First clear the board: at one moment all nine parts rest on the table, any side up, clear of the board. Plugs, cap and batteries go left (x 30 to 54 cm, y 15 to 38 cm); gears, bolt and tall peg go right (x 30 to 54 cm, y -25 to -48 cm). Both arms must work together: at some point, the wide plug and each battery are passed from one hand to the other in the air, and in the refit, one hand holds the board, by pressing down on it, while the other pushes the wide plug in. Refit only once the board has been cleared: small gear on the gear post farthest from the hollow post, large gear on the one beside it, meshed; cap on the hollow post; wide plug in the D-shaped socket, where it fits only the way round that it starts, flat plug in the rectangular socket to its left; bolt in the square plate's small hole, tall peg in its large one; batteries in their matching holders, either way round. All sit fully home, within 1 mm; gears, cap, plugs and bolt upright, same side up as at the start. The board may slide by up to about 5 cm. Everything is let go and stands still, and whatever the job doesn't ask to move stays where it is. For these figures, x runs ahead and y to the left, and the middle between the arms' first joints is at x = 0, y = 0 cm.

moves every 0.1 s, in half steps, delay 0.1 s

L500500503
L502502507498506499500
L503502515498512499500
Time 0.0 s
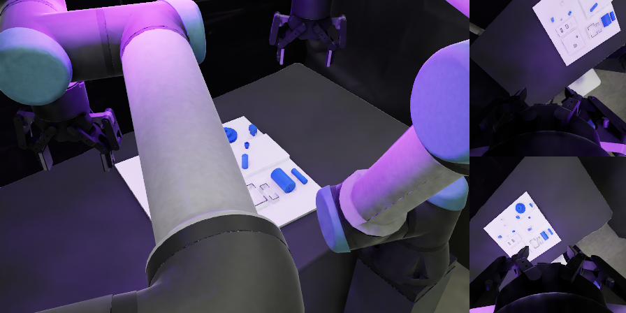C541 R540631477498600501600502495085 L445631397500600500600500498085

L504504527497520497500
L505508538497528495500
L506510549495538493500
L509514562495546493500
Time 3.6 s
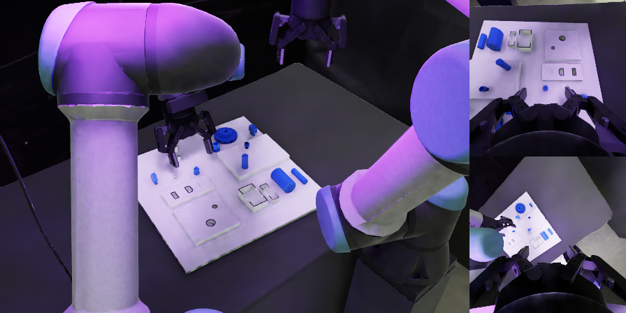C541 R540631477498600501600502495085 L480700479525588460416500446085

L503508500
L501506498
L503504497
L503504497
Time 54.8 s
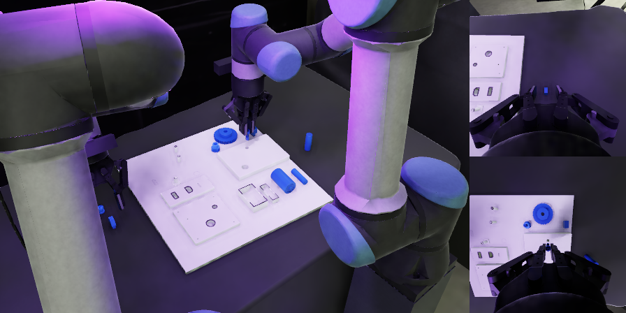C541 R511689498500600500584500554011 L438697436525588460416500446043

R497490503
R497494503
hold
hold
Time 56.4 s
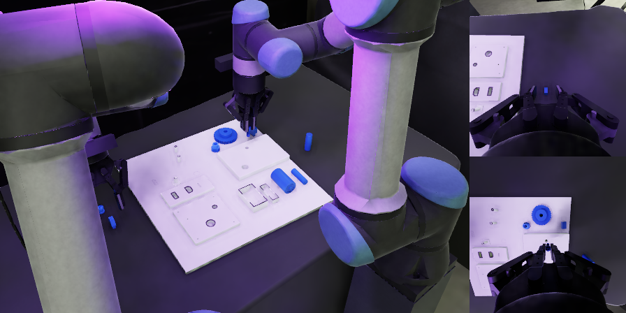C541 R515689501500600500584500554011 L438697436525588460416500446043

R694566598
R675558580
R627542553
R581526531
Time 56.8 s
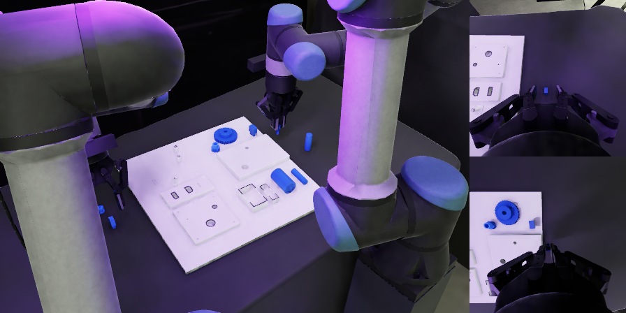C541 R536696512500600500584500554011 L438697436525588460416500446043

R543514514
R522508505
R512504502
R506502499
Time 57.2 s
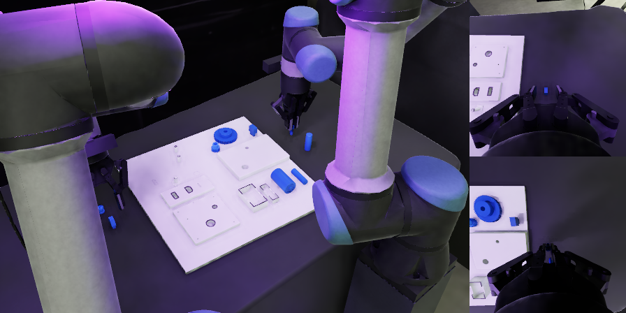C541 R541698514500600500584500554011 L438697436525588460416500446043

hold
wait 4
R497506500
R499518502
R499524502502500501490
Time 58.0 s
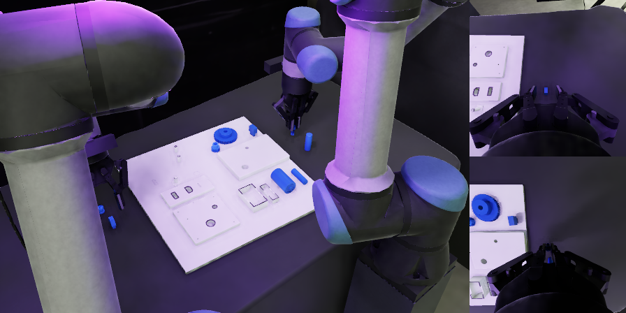C541 R542698514500600500584500554011 L438697436525588460416500446043

R500522500
R498516499
R500510500
R500506500
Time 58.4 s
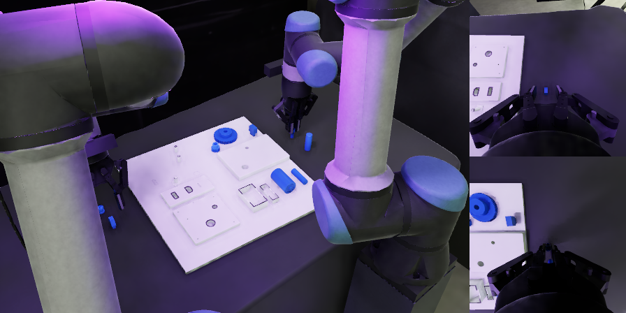C541 R541701514499600501584500554011 L438697436525588460416500446043

hold
hold
hold
hold
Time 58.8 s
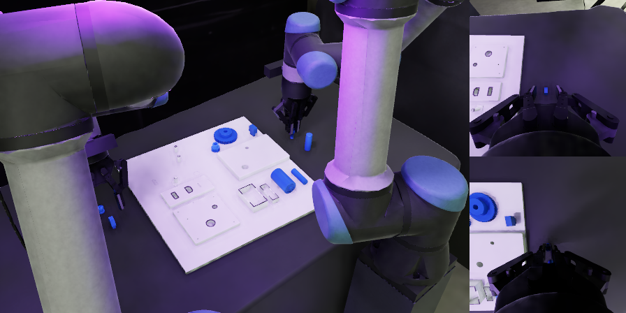C541 R542701514499600501584500554011 L438697436525588460416500446043

R500502500
hold
R500504500
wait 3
R500502500500500500514
R500500500500500500514
R500500500500500500514
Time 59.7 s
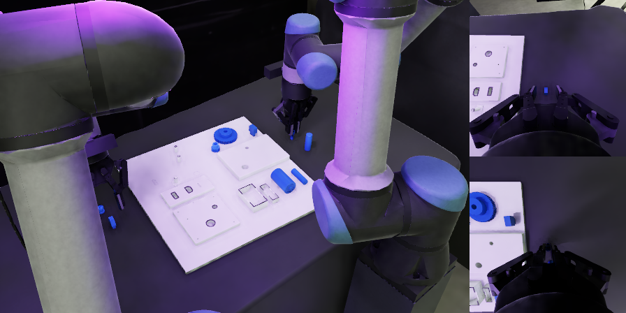C541 R542702514499600501584500554011 L438697436525588460416500446043

R500500500500500500514
R500500500500500500508
hold
hold
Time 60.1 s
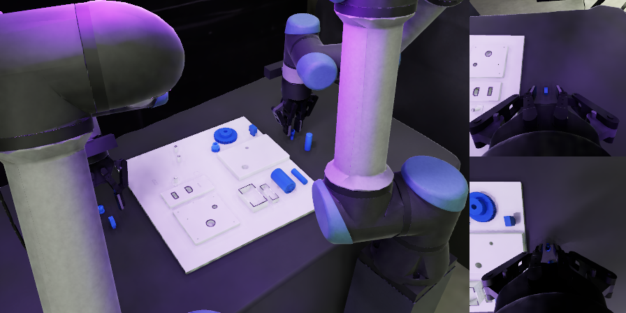C541 R542702514499600501584500554025 L438697436525588460416500446043

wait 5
R500490500
R500480500
R500472500
R499464502
R499458502
R500456503
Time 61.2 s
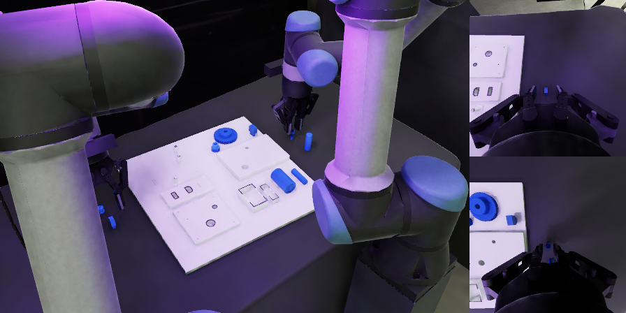C541 R542699514500600500584500554025 L438697436525588460416500446043

R500454503
R499454504
R499454504
R499454504
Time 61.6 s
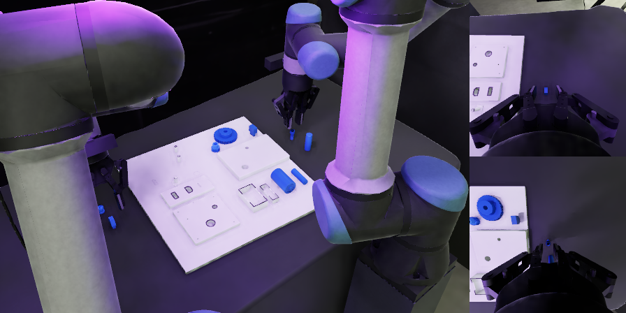C541 R542694514500600500584500554025 L438697436525588460416500446043

R499464504
R499474504
R499482504
R499488504
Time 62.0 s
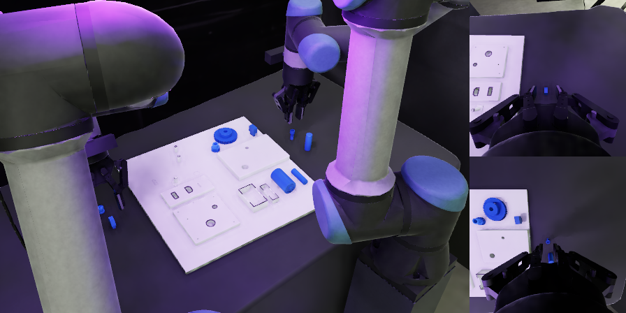C541 R542691514500600500584500554025 L438697436525588460416500446043

R499492502
R499496502
hold
hold
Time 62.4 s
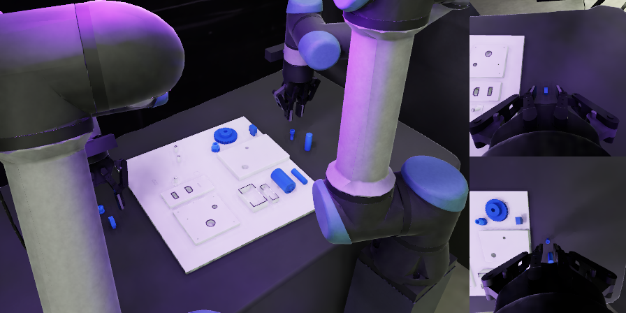C541 R542689514499600501584500554025 L438697436525588460416500446043

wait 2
R478506498
R423514493
R345526481
R270538458
R297534460
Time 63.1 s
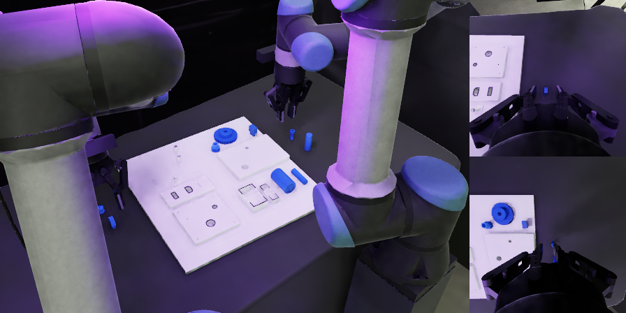C541 R530691513499600501584500554025 L438697436525588460416500446043

R269544434
R273548417
R300544418
R354534434
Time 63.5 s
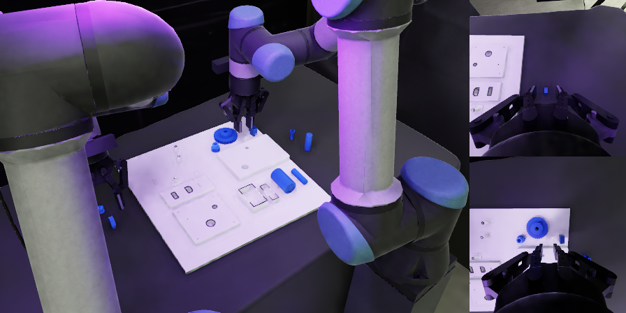C541 R503696506499600501584500554025 L438697436525588460416500446043

R409522456
R451514475
R477508487
R489506494
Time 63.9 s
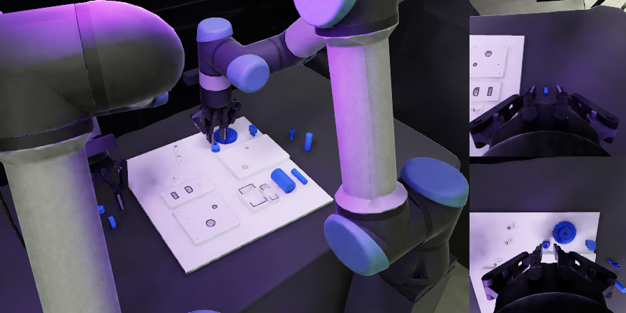C541 R492698500499600501584500554025 L438697436525588460416500446043

R497504497
hold
hold
hold
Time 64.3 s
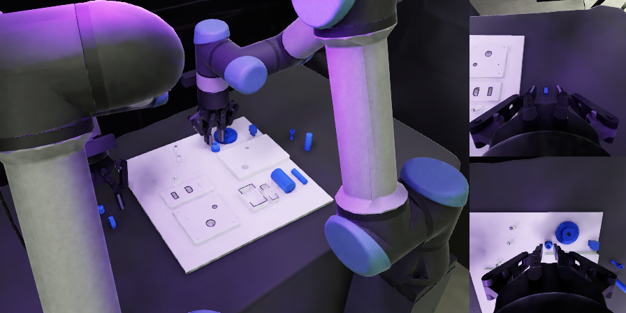C541 R491699500499600501584500554025 L438697436525588460416500446043

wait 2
R502504501
R502516501
R502520501
R503520500
R503514500
R504510498
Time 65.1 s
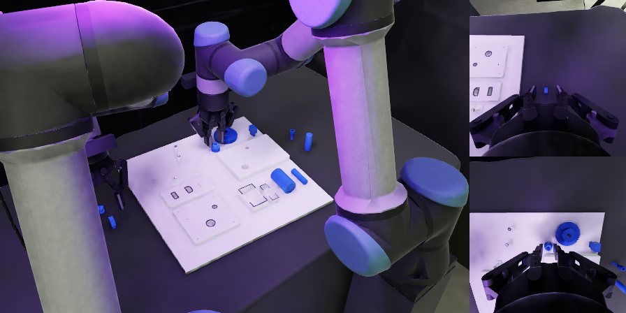C541 R491701500499600501584500554025 L438697436525588460416500446043

R504506498
R504504498
R503504497
R503504497
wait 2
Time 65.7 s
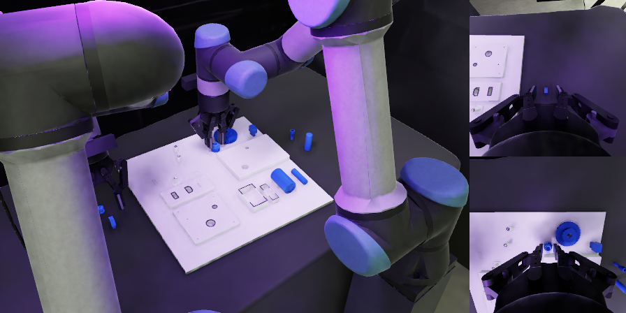C541 R491702500499600501584500554025 L438697436525588460416500446043

hold
hold
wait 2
R499498502498500499475
R499498502498500499475
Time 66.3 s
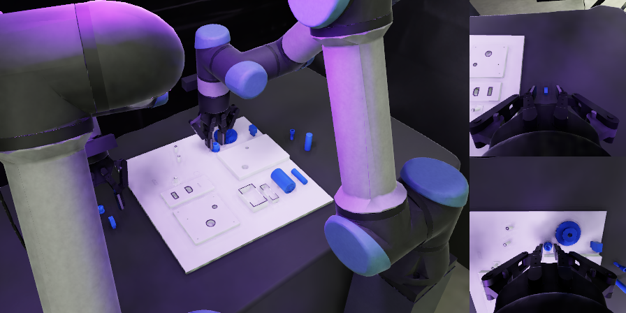C541 R492702500500600501584500554025 L438697436525588460416500446043

R499498502498500499475
hold
R499498502500500500486
R500500500500500500486
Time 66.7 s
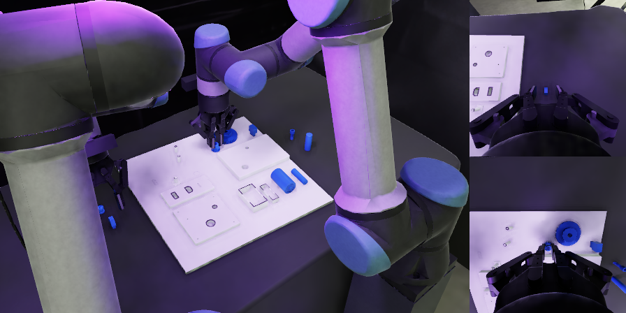C541 R491702500500600500584500554014 L438697436525588460416500446043

R500500500500500500486
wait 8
R500490500
R500480500
R500470500
R500462500
R499458502
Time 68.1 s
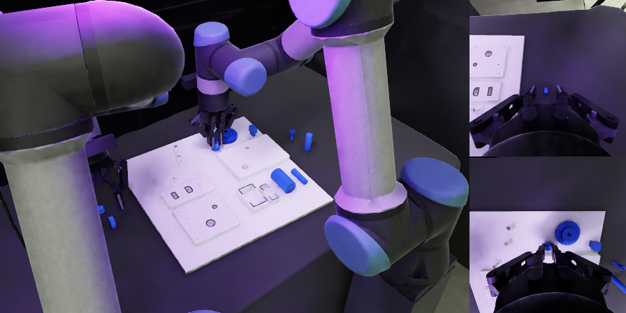C541 R492700500500600500584500554014 L438697436525588460416500446043

R499454502
R499454502
R499452502
R499452502
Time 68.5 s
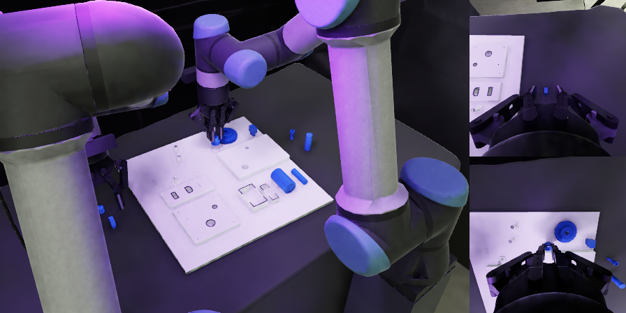C541 R492696500500600500584500554014 L438697436525588460416500446043

R499452502
R499462502
R499474502
R500482500
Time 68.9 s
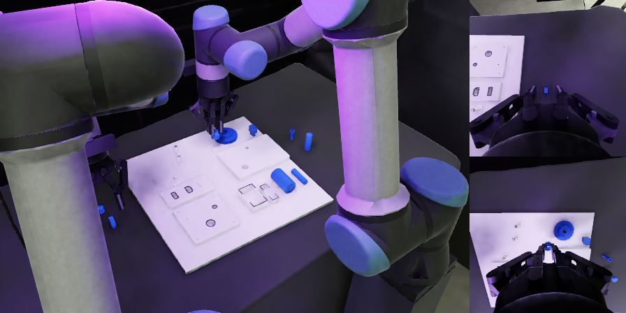C541 R491690500500600500584500554014 L438697436525588460416500446043

R500488500
R500492500
R499494502
R499494502
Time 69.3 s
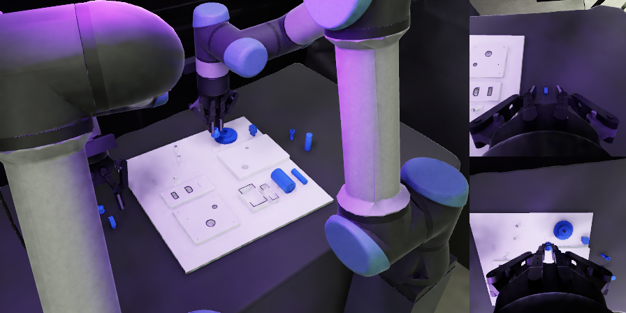C541 R492690500500600500584500554014 L438697436525588460416500446043

R499496502
hold
hold
hold
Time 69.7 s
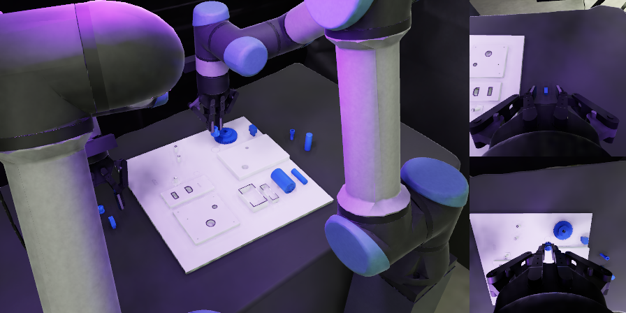C541 R491689500500600500584500554014 L438697436525588460416500446043

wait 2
R520504519
R574512564
R648520616
R715530654
R689526630
R705526622
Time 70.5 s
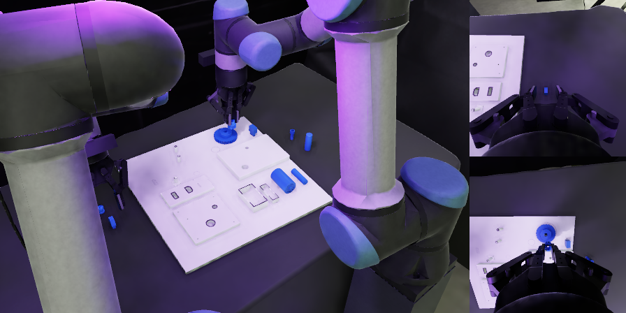C541 R509691514500600500584500554014 L438697436525588460416500446043

R674522591
R628516562
R583512537
R547508518
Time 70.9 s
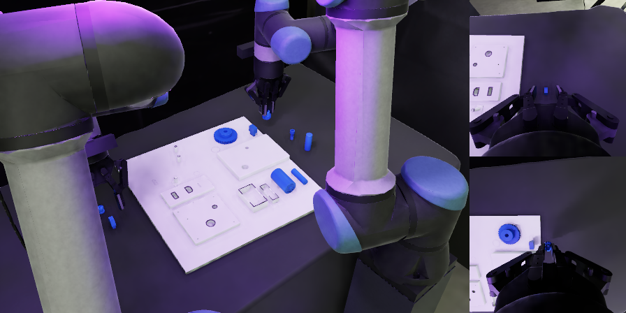C541 R528693525500600500584500554014 L438697436525588460416500446043

R523506506
R512504502
R506504499
hold
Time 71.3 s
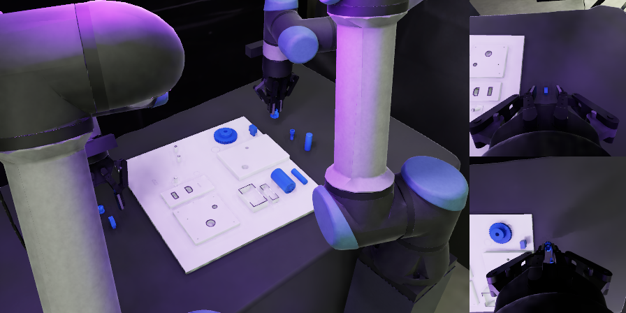C541 R530694526500600500584500554014 L438697436525588460416500446043

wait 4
R498518499
R498552499
R498570499
R498564499
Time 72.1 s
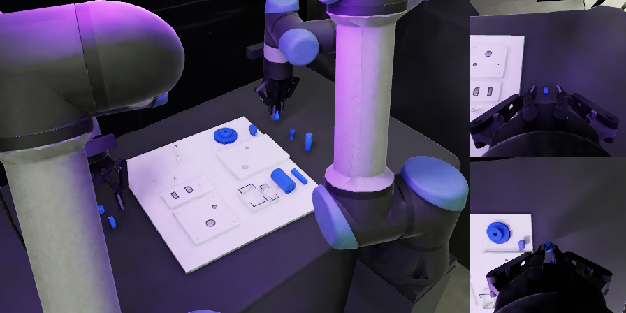C541 R531697526500600500584500554014 L438697436525588460416500446043

R498546499
R500528497
R500516497
R498508499
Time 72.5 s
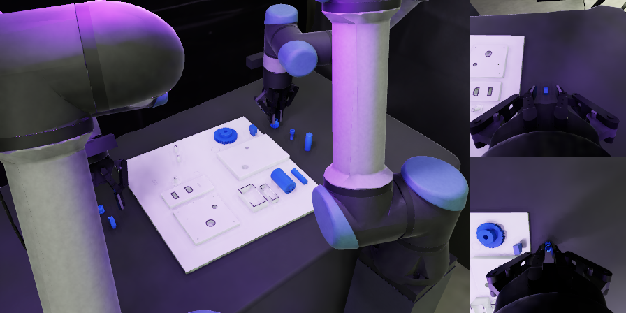C541 R531702526500600500584500554014 L438697436525588460416500446043

R498506499
hold
hold
hold
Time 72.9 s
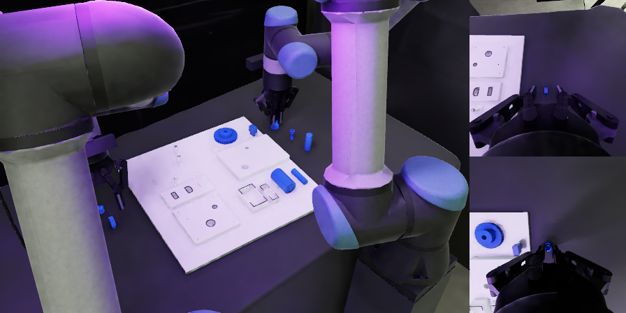C541 R531703526500600500584500554014 L438697436525588460416500446043

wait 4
R500500500
R500502500
hold
hold
hold
R500502500500500500514
R500502500500500500514
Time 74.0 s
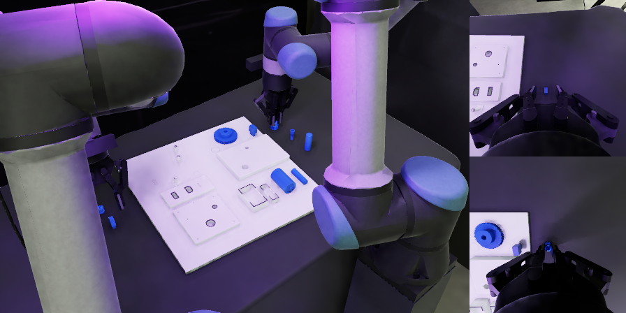C541 R530703526500600500584500554014 L438697436525588460416500446043

R500502500500500500514
R500502500500500500514
R501502498500500500509
hold
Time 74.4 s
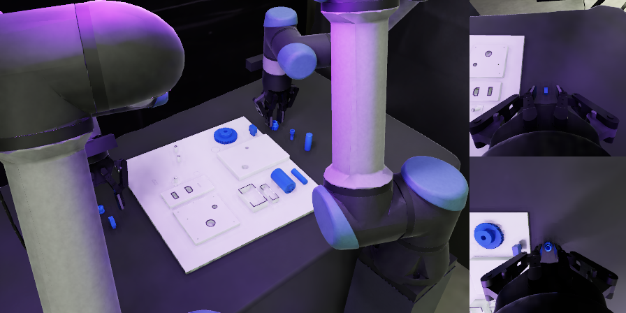C541 R530703526500600500584500554028 L438697436525588460416500446043

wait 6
R499490502
R499480502
R499472502500500500516
R500466503500500500516
R500462503500500500516
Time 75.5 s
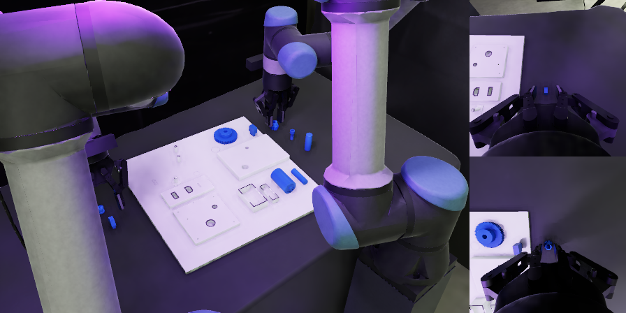C541 R531702525500600500584500554027 L438697436525588460416500446043

R500460503500500500516
R499458504500500500505
R499458504
R499458504
